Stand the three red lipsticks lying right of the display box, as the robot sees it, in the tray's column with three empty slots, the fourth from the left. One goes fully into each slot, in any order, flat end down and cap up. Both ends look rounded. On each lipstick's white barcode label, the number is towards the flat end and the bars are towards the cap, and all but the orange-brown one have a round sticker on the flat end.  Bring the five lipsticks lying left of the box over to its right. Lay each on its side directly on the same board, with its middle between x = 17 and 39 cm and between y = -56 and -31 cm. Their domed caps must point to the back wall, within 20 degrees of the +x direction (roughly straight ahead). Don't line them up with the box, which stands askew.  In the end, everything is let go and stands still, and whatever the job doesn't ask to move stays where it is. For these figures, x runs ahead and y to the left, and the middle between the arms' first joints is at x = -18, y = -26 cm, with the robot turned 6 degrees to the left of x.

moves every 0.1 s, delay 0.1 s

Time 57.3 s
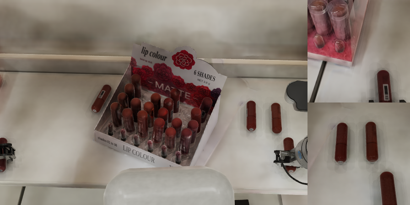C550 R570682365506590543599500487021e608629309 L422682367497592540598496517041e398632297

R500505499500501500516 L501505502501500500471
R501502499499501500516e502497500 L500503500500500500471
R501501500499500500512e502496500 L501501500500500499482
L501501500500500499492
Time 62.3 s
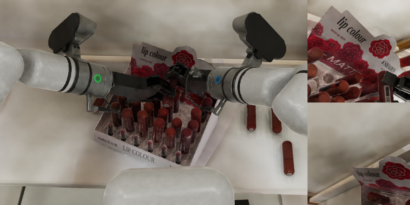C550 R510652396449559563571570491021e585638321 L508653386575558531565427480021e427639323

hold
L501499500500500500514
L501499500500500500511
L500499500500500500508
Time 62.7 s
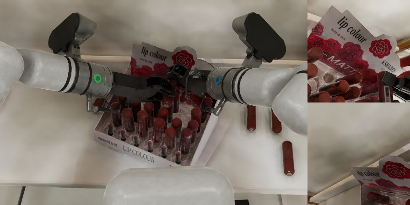C550 R510653396449559562571570491021e585638321 L509653386575558531565427480027e427639324

L500501500
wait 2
R506501499500500498490 L496498499
R512503497499500496490 L492495497
R526506493498500490490 L480494500503501504500
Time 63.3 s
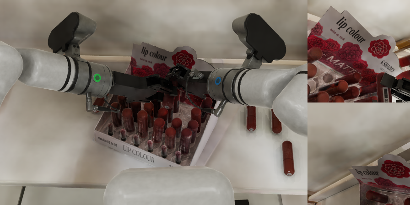C550 R510653395449560562571569491021e585637321 L508653385575558531565427480030e427638324

R537508490497500486490 L470494503506502507500
R547509488497499482490 L458498513511503512508
R552511486496499480490 L450504519514504516508
R552516486496500479490 L448514522515504517505
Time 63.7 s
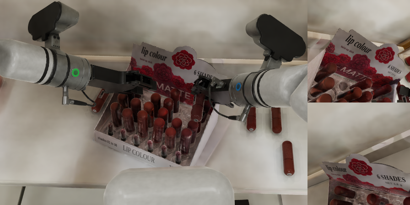C550 R527658390463573557585552488021e592631323 L496651388569563536572439467035e420635323

R549520486496500479490 L450522522516504518500
R545527485495499479490 L455535518515503517500
R542531486495499479490 L459543515514504517500
R537530487495499480490e499502499 L466545510512504515500
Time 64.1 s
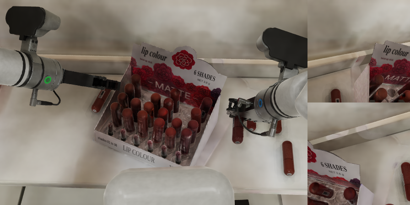C550 R546668383487585551596523486021e596626323 L477661398556568548581470449038e414635318

R533527488496500483490e498504499 L471541508511503512500
R521520491497500489490 L481529505507501508500
R513512494498500493490 L489519502504500504500
R506505498499500497490 L496508501503501502500
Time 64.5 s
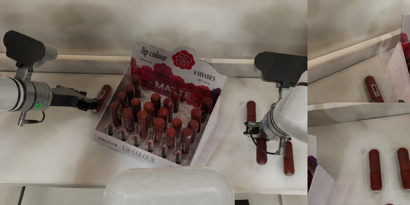C550 R557677378505589546599502486021e596626322 L467675401547569555582490443038e413641310

R502502500 L498504499
hold
hold
hold
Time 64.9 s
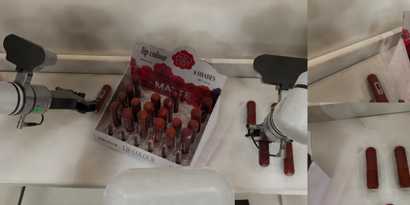C550 R558678378506589545599500486021e596627322 L466676401546568556581492443038e413642309

R500502500 L503503502
R500505500 L505507505
R501511499 L509513510
R501515499 L512517514499499499500
R500513499 L511514511
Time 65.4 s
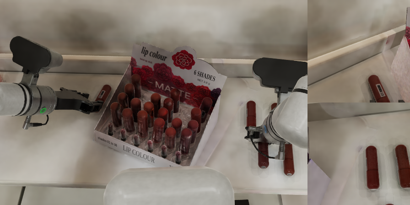C550 R558681378506589545599500486021e597628321 L468680404546569556582492443038e415643310

R500508500 L508509507
R500504500500500500516 L504504504500499500475
R501502499500500499516 L502502502500499500475
R500501499500500499512 L501500501501500500484
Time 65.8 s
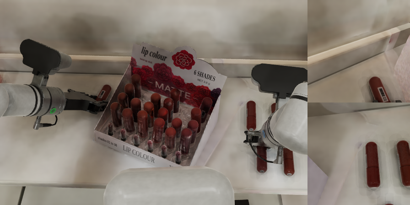C550 R558684378506589545599500486028e597630320 L470683407546569556582491444025e418644311

L501499500500501500491
L500500500500500500491
L499500500500500500491
hold
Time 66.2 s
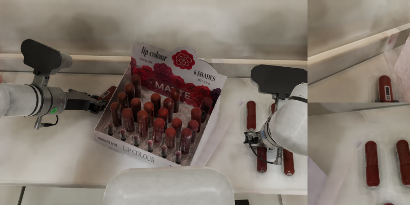C550 R558684378507589545599500486035e597630320 L471683407546568557582492444022e418644311

hold
hold
hold
R500496500 L500495500
R499491499 L500490500
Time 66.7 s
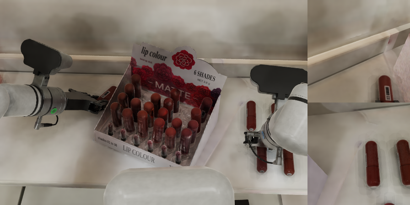C550 R558684377507589545599499486035e596629321 L471683407546568557582491444022e418644311

R492479500501501503500 L505475499500499496490
R485470501503501506500 L508463497499497492490
R471463505506501511506 L514452495499496486490
R461461507507502514506 L519447492498494482490
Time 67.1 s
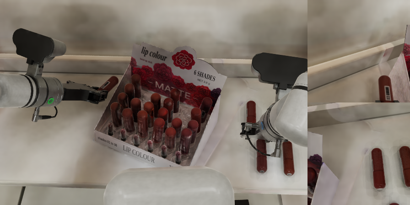C550 R553675378502588548599507484036e594627324 L473672406550565557583482448022e417642312

R452461510508501516500 L528455487497494481490
R447462512508501518500e483493512 L537463483498494481490
R445464515508502519500e482496510 L549478477498494481490
R445465517509502519500 L556487473498495482490
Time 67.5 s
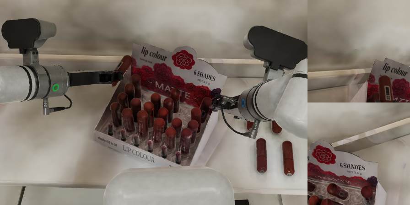C550 R534659383484580558593532482041e588625328 L484655400560553560580457459022e419645311

R451470516508502517500 L556492473498496483490
R457475515507502515500 L550492476499496485490
R470483511504501511500 L535495483499497489490
R481490506502500507500 L523495489499498493490
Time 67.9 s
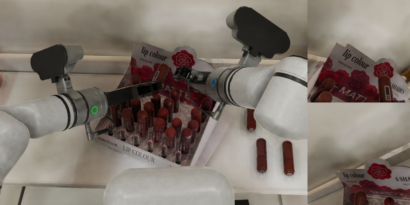C550 R516647390469567568583554485041e581626331 L504652390566542563571439466022e431654303

R492495503501501503500 L510497496500499496490e496500496
R497498501 L505498498e489497499
L497500501
hold
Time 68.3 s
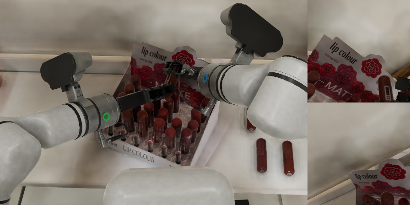C550 R512645391467564569581557485041e579626331 L508651388567538563568435466022e432656301

hold
hold
R500502503
R499504506501500500500
R497508510502501500500
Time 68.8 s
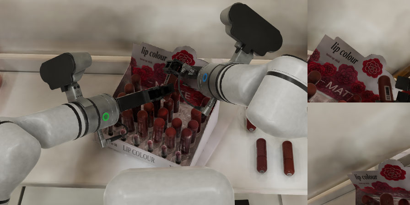C550 R512646392467564569581557485041e579627331 L508651388567538563569435467022e432656301

R495512513502502500500
R496510511502502500500
R498507507
R499503503500501500471
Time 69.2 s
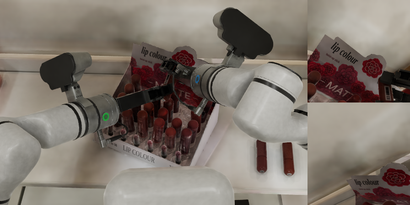C550 R511649397469562572581557486041e578629330 L508651388567538563569435467021e432656301

R500502501500501500471
R499500500500500500481
R500500500500500500491
R500500500500500500492
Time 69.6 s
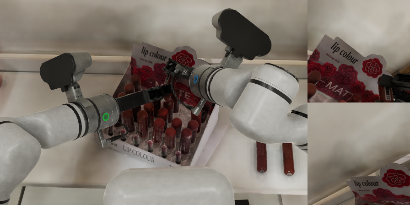C550 R511650397469562572580558485021e577630330 L508651388567538563569435467021e432656301

R500500500500500500492
L500500500500500500514
L500500500500500500511
L500500500500500500507
hold
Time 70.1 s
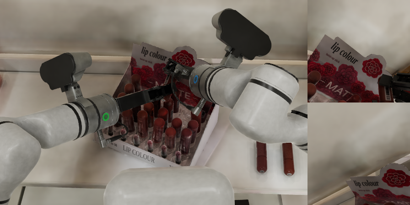C550 R511650397469562572580558485021e577629330 L508651388567538563569435467031e432656301

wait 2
R506503498499499498490 L497499498
R513505496499499496490 L493497495
R530510493497499492490 L480498497e475492496
R542515489496498488490 L469500500e466489493
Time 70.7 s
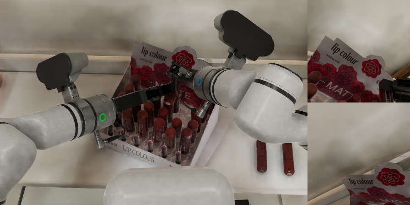C550 R514652395471565570583553486021e580629330 L506650387568538563568435466031e430655300

R552520486494499484490 L457505509500499502511
R555524483493498482490 L455508515499499502511
R547531482490497480490 L465508514499499501507
R540538480488498480490e503497501 L477507510
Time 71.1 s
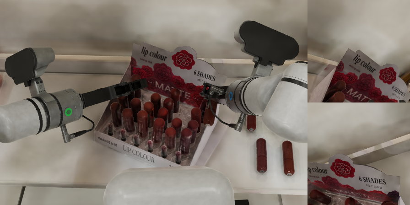C550 R533661388485577562594531485021e588626328 L491651391567538563569436465041e419651298

R526537482488498482490e493499504 L490505504
R517537483487498484490 L496502502
R508526488491498489490
R505515493495499493490
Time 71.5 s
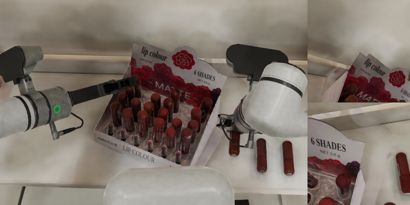C550 R544676381503588547599504485021e586625329 L487652392567539563569436466041e416650297

R502506498498499497490
hold
hold
hold
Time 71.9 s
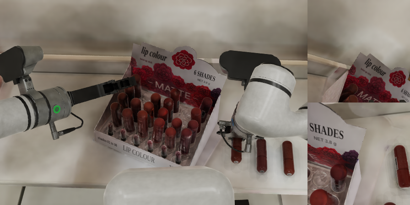C550 R544679379506590544599500486021e585625330 L487652393567539563569436466041e416650297

hold
R500503500
R500505500
R501511500
R500515500
R500513499
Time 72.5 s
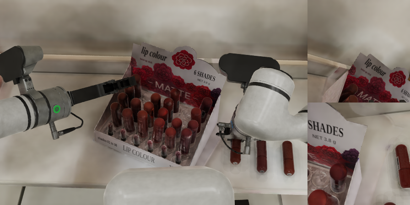C550 R544681380506590544599500486021e585626329 L487652393567539563569436466041e416650297

R500508499
R501504499500500500516
R501503499500500500516
R500502499500500500512
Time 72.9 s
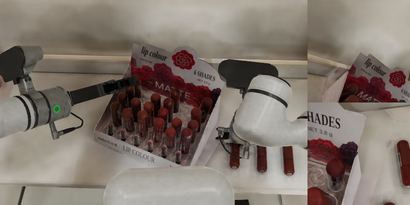C550 R545684380506590544599500486028e585628328 L487652393567539563569436466041e416650297

hold
Re501496502
Re501496502
hold
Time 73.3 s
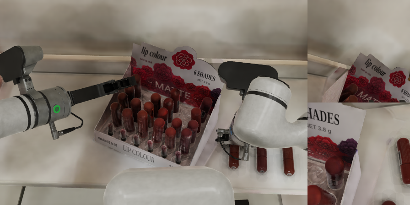C550 R545685379506590544599500485035e586628328 L487652393567539563569436466041e416650297

hold
hold
hold
hold
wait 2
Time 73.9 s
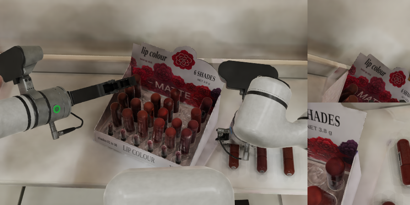C550 R544684379506590544599500486035e586627328 L487652393567539563569436466041e416650297

R500496500
R500492499
R500481499501500500500
R500473499502500499500
R500467501505500499506
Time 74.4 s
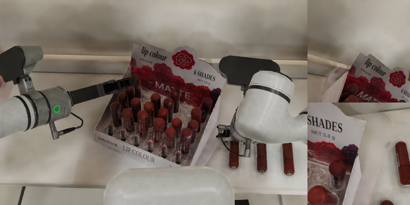C550 R544679379506589544599500486035e586625330 L487652393567539563569436466041e416650297

R500465502506500499506
R500473502505499499500e501478508
R500482502504499499500e504479506
R502491502
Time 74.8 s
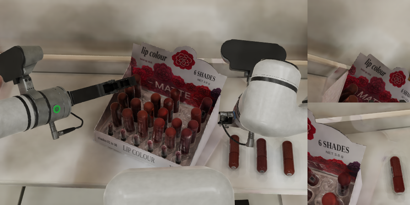C550 R544668379507586550599500486041e585618333 L487652393567539563569436466041e416650297

R501497502
hold
hold
hold
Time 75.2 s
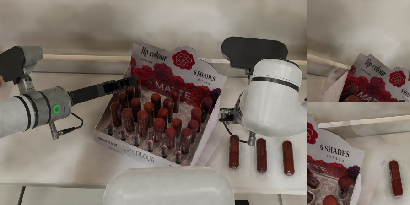C550 R544666379508585551599499486041e585616333 L487652393567539563569436466041e416650297

hold
hold
hold
hold
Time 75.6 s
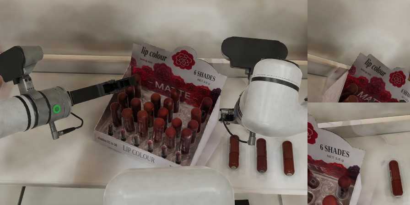C550 R544666379508585551599499486041e585616333 L487652393567539563569436466041e416650297

hold
hold
hold
hold
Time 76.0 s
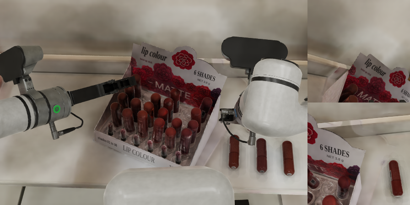C550 R544666380508585551599499486041e585616333 L487652393567539563569436466041e416650297

hold
